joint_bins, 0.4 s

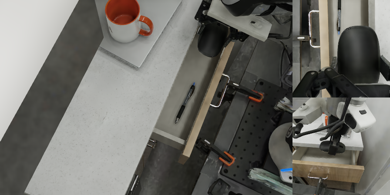R joints -24 -16 -9 -162 26 141 32, 324 -146 213, 15 28 -95, 98 4 17, 66. Camera 294 311 1058, 13 -27 -95, -90 -43 0

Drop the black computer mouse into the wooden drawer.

128 136 127 129 134 134 120 81
